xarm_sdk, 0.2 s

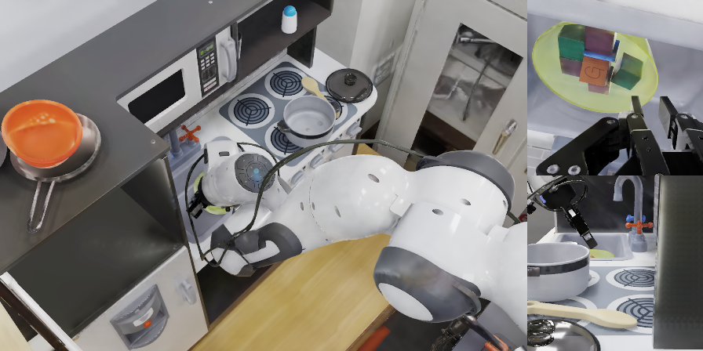R 788 87 0, 54 -1 -84, -18 98 -12, 23. Camera 226 446 1031, 40 -40 -82, -71 -71 0
arm.set_servo_cartesian([787.5, 86.6, -0.3, -171.8, 31.6, -165.4])
arm.set_gripper_position(214)

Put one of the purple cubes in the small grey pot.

arm.set_servo_cartesian([771.7, 71.4, 23.8, -173.9, 32.3, -167.5])
arm.set_gripper_position(346)
